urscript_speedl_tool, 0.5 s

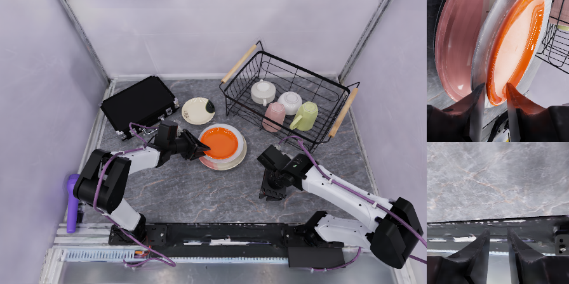R 150 869 273, -16 97 17, 95 20 -25, 21. L -60 890 464, 66 62 43, 52 -79 34, 21. Camera 969, -3 87 49, 100 3 0

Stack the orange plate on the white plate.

speedl(in_tool([0.000, 0.000, 0.000, 0.00, 0.00, 0.00]), a=5) # right
rq_move(190) # right
speedl(in_tool([0.001, 0.001, -0.027, 0.61, -0.01, -0.01]), a=5) # left
rq_move(187) # left
